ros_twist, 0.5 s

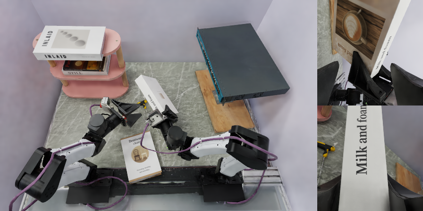R 265 -29 203, 94 33 2, 26 -77 59, 41. L 257 85 211, 71 -70 0, 1 0 100, 84. Camera -179 8 966, 52 -2 -85, -2 -100 2

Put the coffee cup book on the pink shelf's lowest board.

right_twist: {linear: {x: 0.001, y: 0.001, z: 0.001}, angular: {x: -1.40, y: -0.47, z: -0.06}}
right_gripper: {position: 0.031}
left_twist: {linear: {x: 0.000, y: -0.001, z: 0.000}, angular: {x: 0.00, y: 0.00, z: 0.00}}
left_gripper: {position: 0.084}
